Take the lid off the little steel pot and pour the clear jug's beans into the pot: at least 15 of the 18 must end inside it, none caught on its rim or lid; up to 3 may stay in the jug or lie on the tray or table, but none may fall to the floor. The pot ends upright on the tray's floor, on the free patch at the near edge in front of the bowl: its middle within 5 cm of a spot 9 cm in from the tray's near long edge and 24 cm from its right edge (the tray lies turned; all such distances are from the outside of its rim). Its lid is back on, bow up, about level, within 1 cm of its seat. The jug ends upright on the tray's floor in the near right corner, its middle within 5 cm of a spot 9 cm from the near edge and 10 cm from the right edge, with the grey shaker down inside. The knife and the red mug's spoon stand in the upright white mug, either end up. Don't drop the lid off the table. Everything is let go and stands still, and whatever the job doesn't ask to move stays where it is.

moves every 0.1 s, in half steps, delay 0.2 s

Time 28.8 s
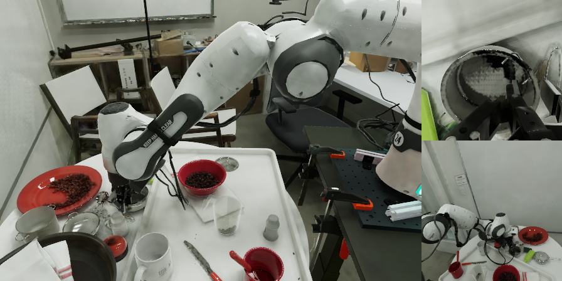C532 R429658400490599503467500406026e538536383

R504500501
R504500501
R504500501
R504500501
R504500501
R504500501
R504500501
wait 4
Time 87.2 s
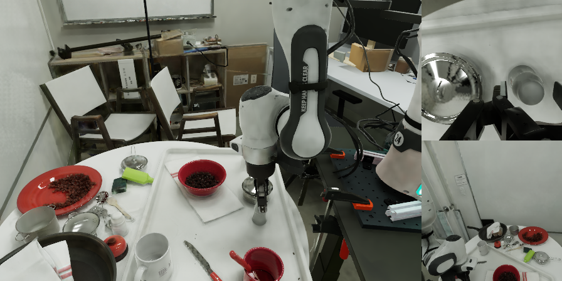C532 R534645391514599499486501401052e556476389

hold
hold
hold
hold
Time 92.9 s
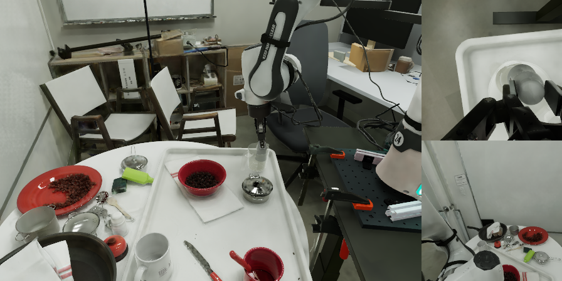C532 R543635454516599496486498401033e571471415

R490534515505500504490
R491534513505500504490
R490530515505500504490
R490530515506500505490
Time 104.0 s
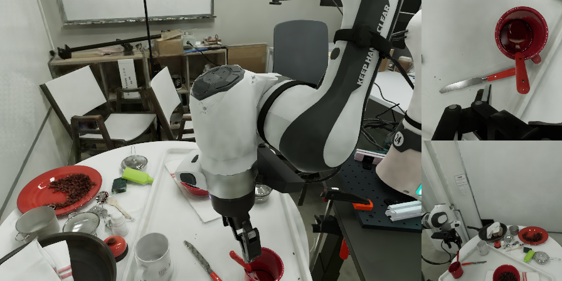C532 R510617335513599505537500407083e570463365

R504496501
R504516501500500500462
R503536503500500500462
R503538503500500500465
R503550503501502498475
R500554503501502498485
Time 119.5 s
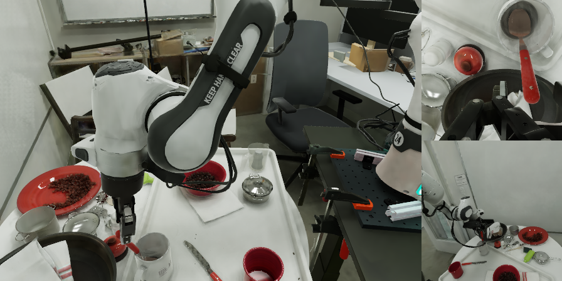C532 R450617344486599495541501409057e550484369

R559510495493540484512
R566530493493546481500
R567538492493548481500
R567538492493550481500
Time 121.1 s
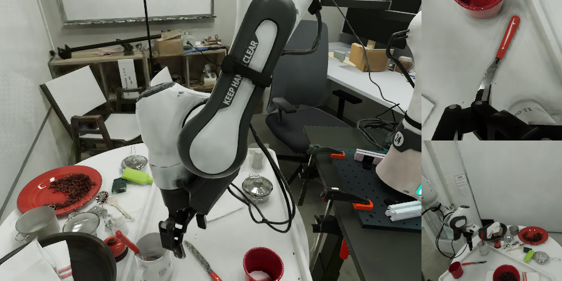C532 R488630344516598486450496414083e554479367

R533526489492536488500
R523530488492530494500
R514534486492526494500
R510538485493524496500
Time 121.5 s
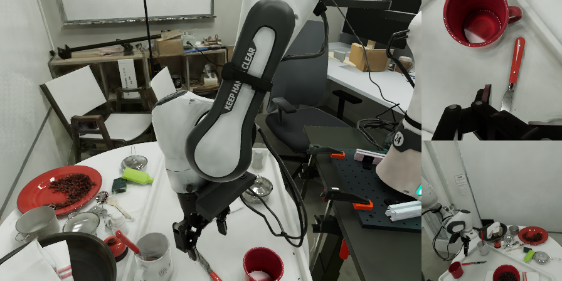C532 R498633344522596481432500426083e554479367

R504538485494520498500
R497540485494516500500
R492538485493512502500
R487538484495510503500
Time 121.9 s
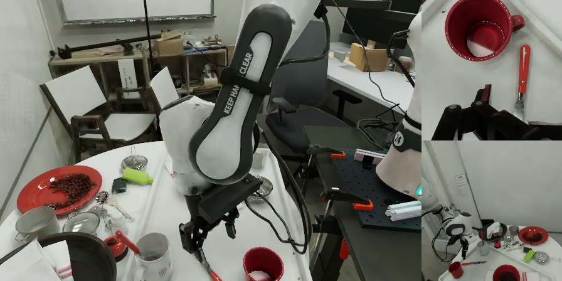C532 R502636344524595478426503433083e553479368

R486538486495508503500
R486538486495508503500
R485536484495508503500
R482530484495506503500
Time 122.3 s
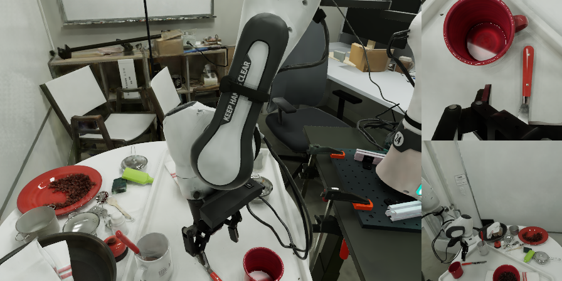C532 R503639344524594477424503435083e552481368

R479524485493506505500
R476520482493506505500
R475520484493506505500
R476520485493504505500
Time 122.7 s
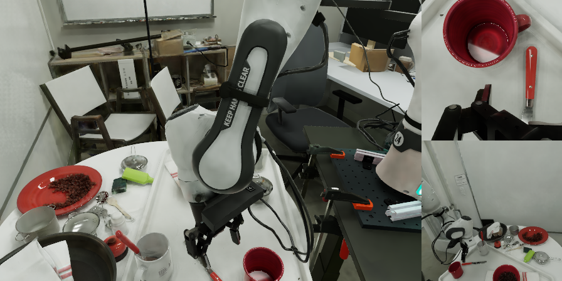C532 R504641344524594477424504436083e551482368

R479518488495504503500
R485514493
R491510495
R496504499
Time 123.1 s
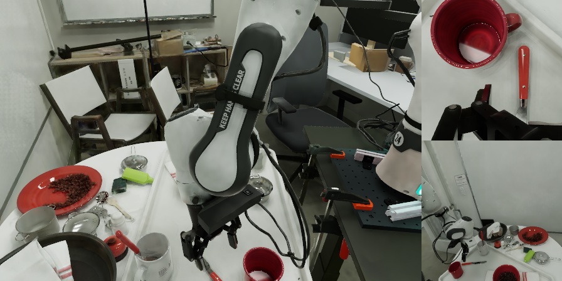C532 R502642342522594474422502438083e550484369

hold
R501496498
R503494500
R503494500
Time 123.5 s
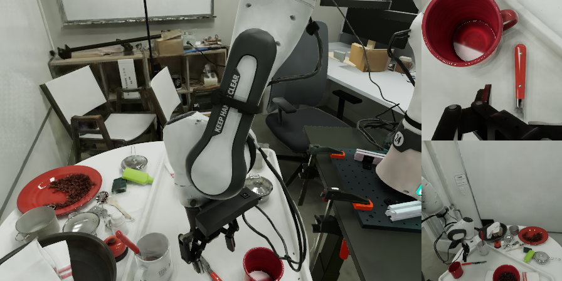C532 R500644342522594473422500438083e549486369

R503494503
R503496503
R503496503
R503496503
R503496503
R504518501500500500460
R503538500500500500460
R503538500500500500461
R503552500500500500470
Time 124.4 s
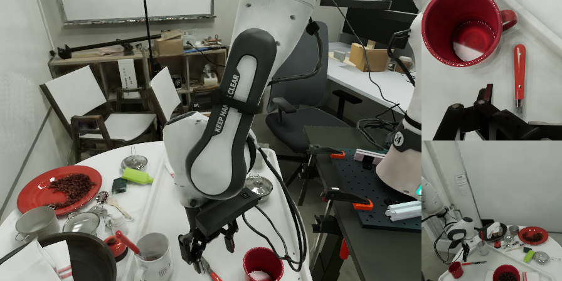C532 R500644342522594473422500438075e549486369

R498556496500502500480
R495556493500502500490
R492554494
R491550492
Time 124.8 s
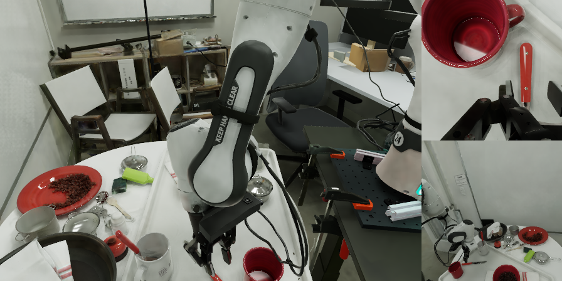C532 R502648342522594474422501438041e548488369

R490544494
R490536494
R491534495
R491532495
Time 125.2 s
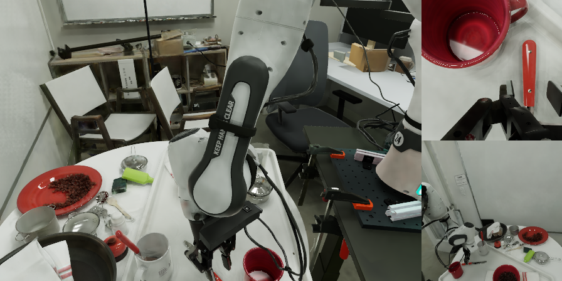C532 R502654342522594474422501438040e545493369

R492534494
R492530494
R494526495
R494522495
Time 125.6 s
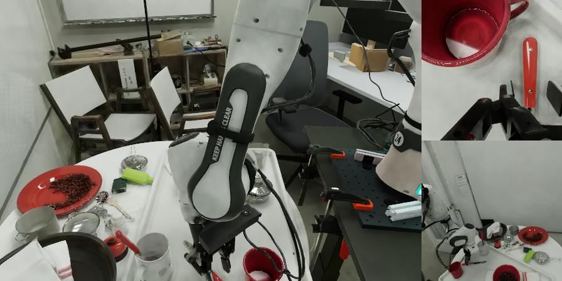C532 R502656342522594474422501438040e545495369

R494518495
R494516495
R494514495
R495514496
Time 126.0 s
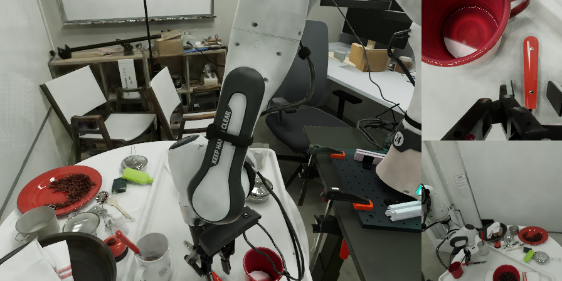C532 R502657342522594474422501438040e544496369

R497510497
R497506500
hold
hold
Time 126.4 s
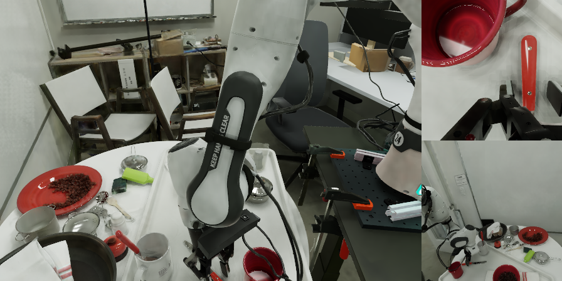C532 R501659342522594474421501438040e543498369

hold
hold
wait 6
R503498500500500500460
R503498500500500500460
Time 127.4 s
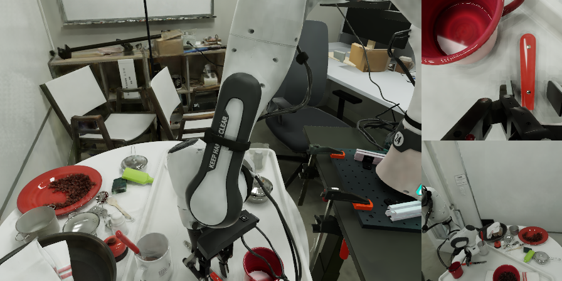C532 R501659342521594473421500438040e543498369

R503498500500500500464
R503498500500500500474
R503498500500500500483
R503498500500500500487
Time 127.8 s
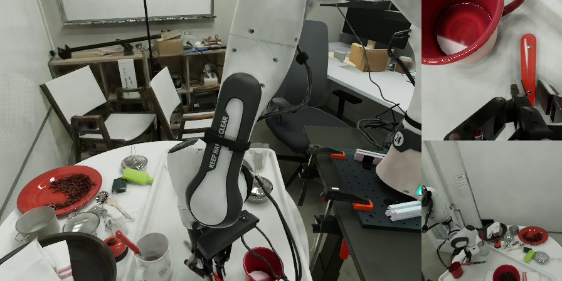C532 R501659342521594473421500438017e543498369

R502498501500500500487
R502498501500500500487
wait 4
R502476501
R502456501
R500428500
R500408500
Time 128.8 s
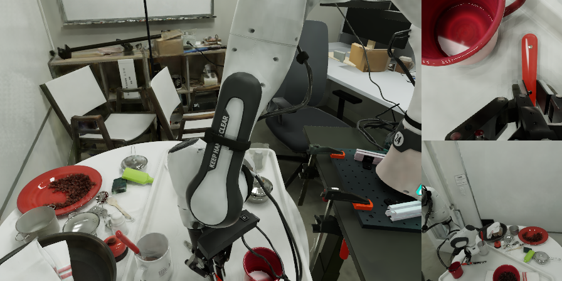C532 R501659342521594473421500438014e544497369

R506402500
R508406499
R512424502
R513442503502502494490
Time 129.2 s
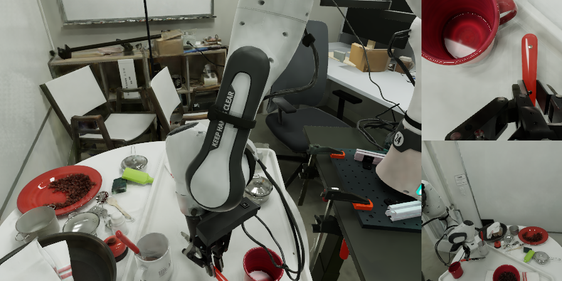C532 R500648341520594473422498437014e547489369

R512464505504504495490
R510482503505504494490
R509492502505504494490
R504496501504502495490
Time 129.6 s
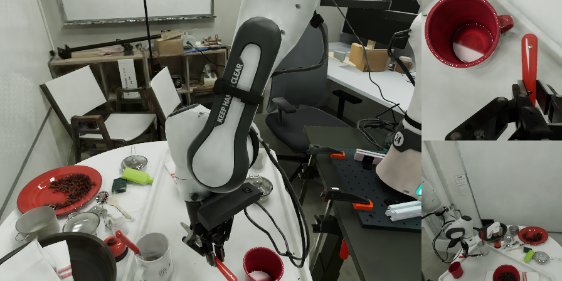C532 R500640341519594472422497437014e551483370

R503496500504502495490
R500496500504502495490
R500496500
R497496497
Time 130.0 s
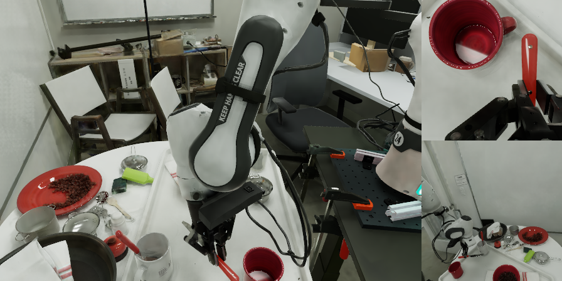C532 R501640342520594473422499438014e552482370

R496496499
R494500500
R495502503
R497504503
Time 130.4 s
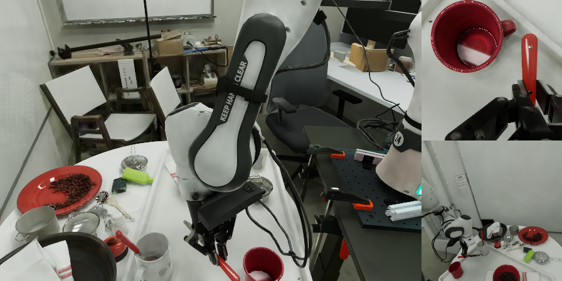C532 R501639341521594473421500439014e552481368

R499504502
R500504500
R498504499
R498480499
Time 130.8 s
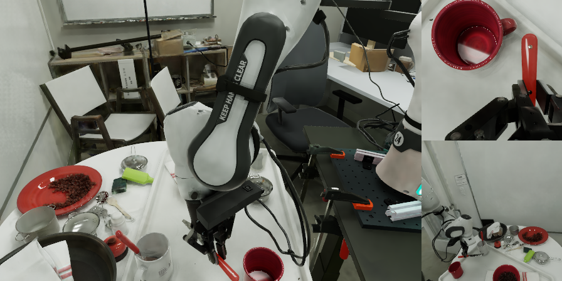C532 R501638342521594474421501438014e552481368

R498454499
R500416500
R502382501
R498356499493504499490
R500344497485506496490
R491366495475512489490
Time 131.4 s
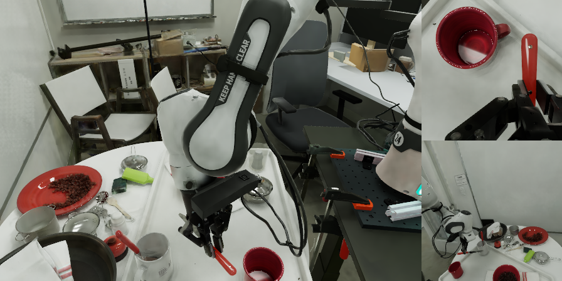C532 R499629341522594473421501438014e556476369

R480392493465518486490
R467428490458522485490
R455454482452522485490
R447474476449520486490
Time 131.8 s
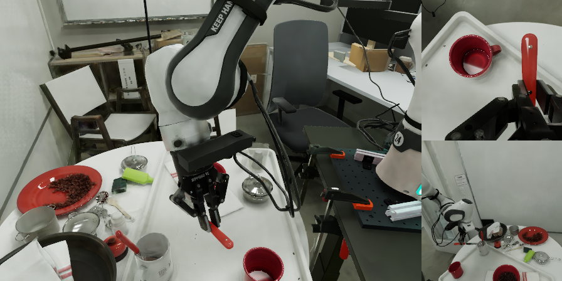C532 R497609340526589462418500443014e563467374

R438486471449520486490
R433496467448520487490
R429500466448520487490
R426500466446522486490
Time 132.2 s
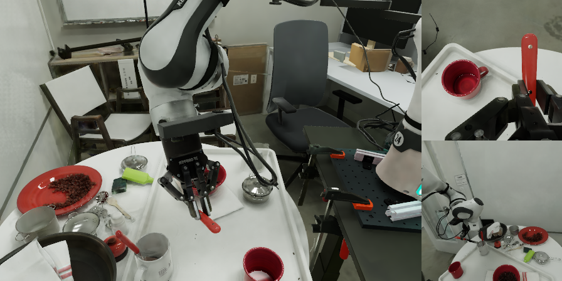C532 R492602339528576441411497454014e560470381

R425498468446522486490
R422496471447522489490
R421494472447524489490
R421492472447524489490
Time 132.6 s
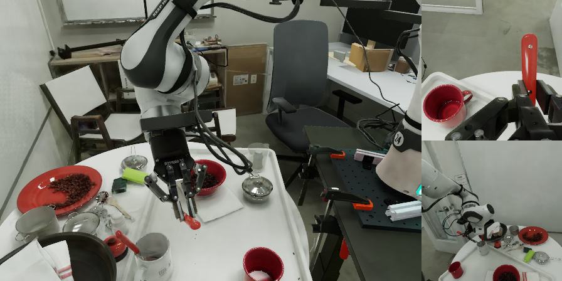C532 R485600336528557423407497464014e553479388

R423490474447526489490
R423492477448526487490
R424492478451526487490
R429504485456524487490
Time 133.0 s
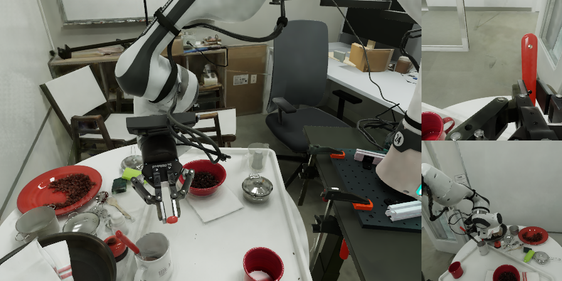C532 R477598333523535409403497474014e548491395

R434512488462522489490
R445540500472516492490
R454562508483514496490
R460580516488510498490
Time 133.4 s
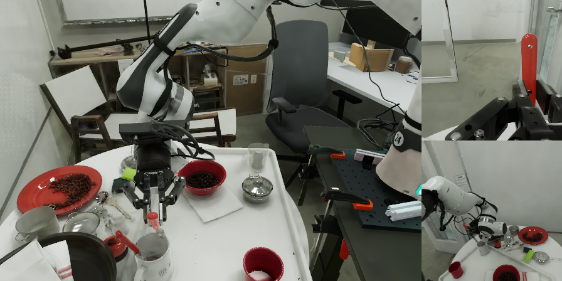C532 R471598332517516403402500483014e544502400

R466586518492510501490
R471570515494508500490
R476564516496506502490
R479558516
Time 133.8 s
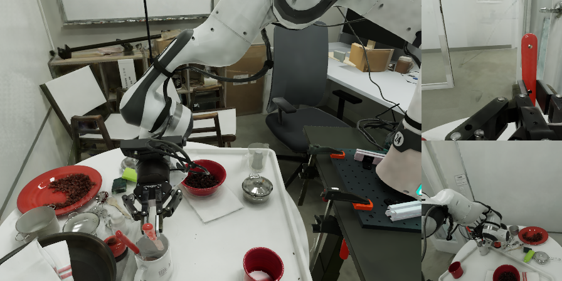C532 R468609334514512402401502486014e542514402

R480546514499502504490
R481544513e494546492
R484540513502502504490
R485538508
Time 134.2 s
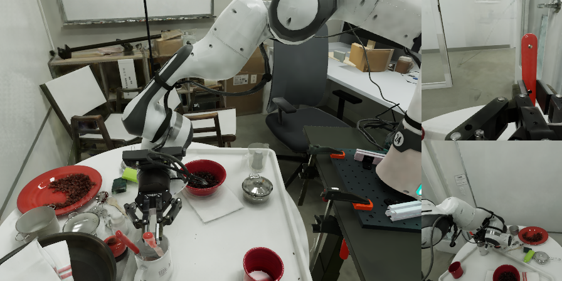C532 R467616335514511402401502486014e541521402

R485532503502504504490
R484530500502504504490
R485530503502504504490
R486532504502504504490
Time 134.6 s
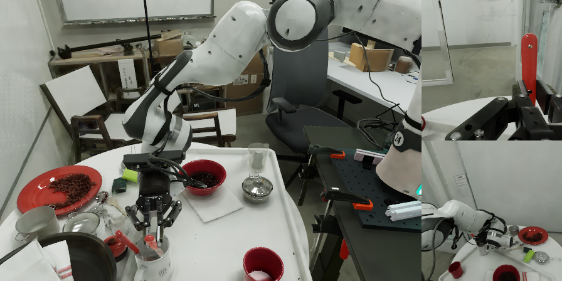C532 R467620337514513402401502486014e541525401

R486534504502504504490
R487528502502504504490
R487524500
R487518500
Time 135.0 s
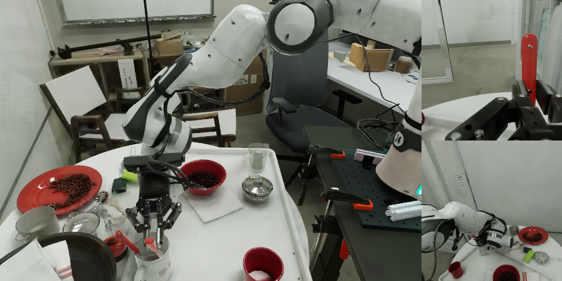C532 R467622338514514402401502486014e540526401

R487516500
R489516501
R489516501
R490514499
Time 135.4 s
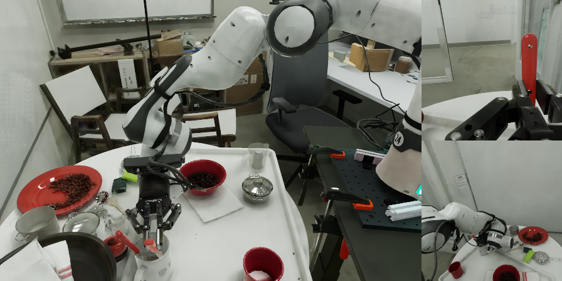C532 R467623338514514402401502486014e540527401

R491512498
R491508498
R493504499
R493500499
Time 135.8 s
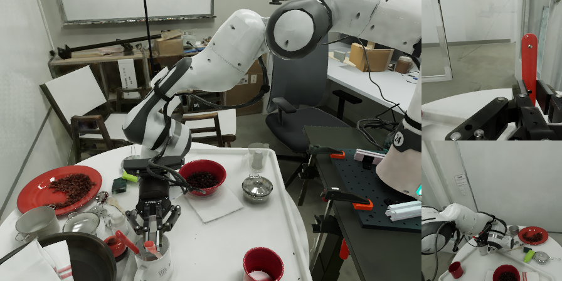C532 R466624338514514402401501486014e540529400

R497500500
hold
hold
hold
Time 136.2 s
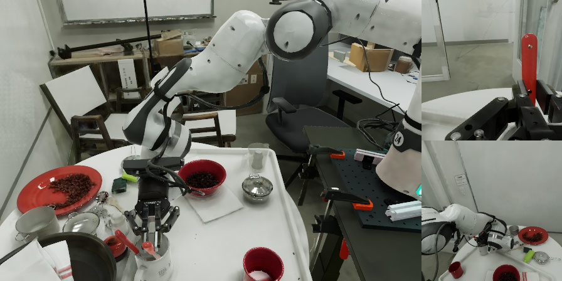C532 R465624338513514402401500487014e540529400

hold
R503500500500500500515
R503500500500500500515
R503500500500500500515
R503500500500500500506
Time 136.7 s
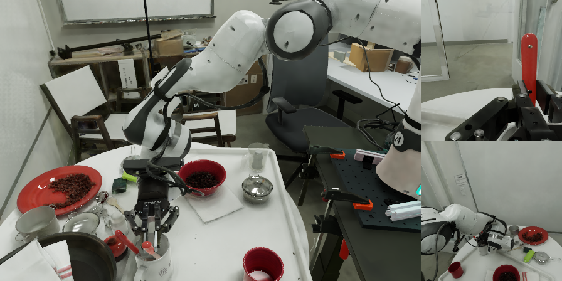C532 R465625338512514402401500487018e540529400

hold
hold
hold
hold
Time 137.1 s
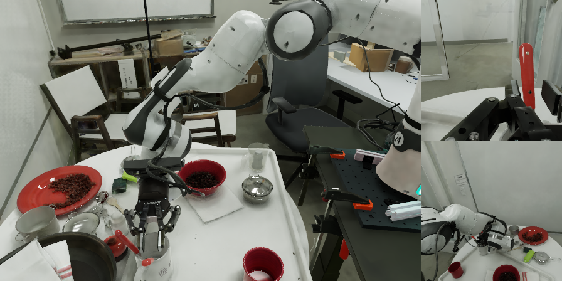C532 R465625338512514402401500487029e540529401

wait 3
R498486521
R495476543
R494452569498500499540
R496426588498500499540
R505394593498498499540
R514372588500496497540
R526366574500494494533
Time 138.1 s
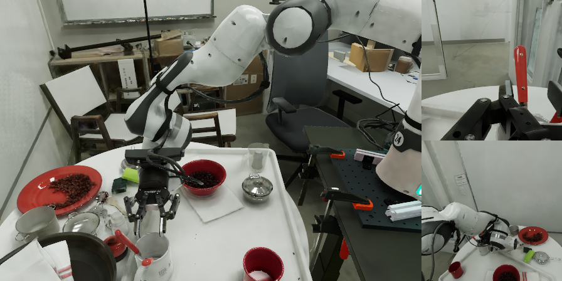C532 R463620346510514402401498490046e541526404

R532366564501494493524
R537386549502494491515
R538402542504494493506
R537426531502492491500
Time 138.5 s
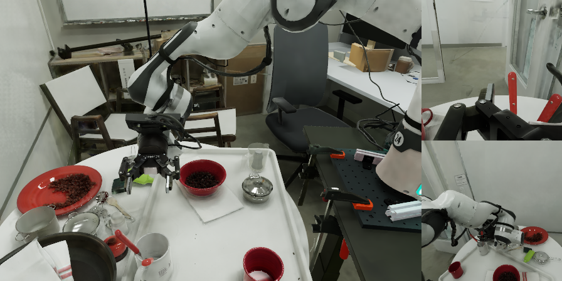C532 R462602358509513401400496491081e544515409

R535444524502492491500
R531466513502494491500
R528480508502494491500
R525488505502494491500
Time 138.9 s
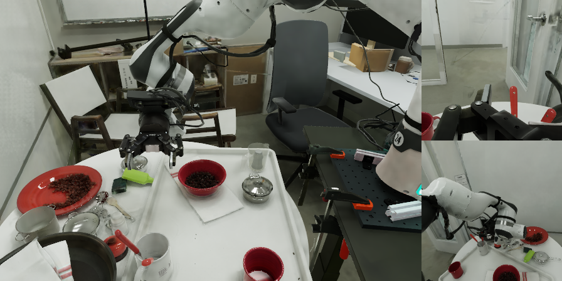C532 R464592363509514401401497490084e547506410

R522492505501494493500
R519492506502494494500
R519490506502494494500
R515488504502494494500
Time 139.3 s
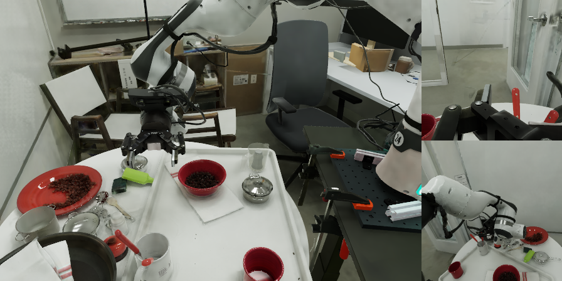C532 R465591363509514401401498490084e547504410

R510490503
R504494501
hold
hold
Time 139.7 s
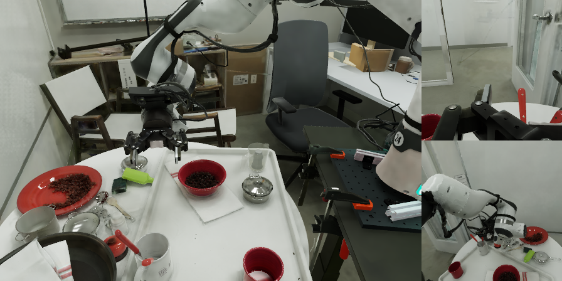C532 R467590364512515402401500488084e548503411

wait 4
R510494488506498502500
R525488477515496504500
R545478459526494506500
R558470444536492510500
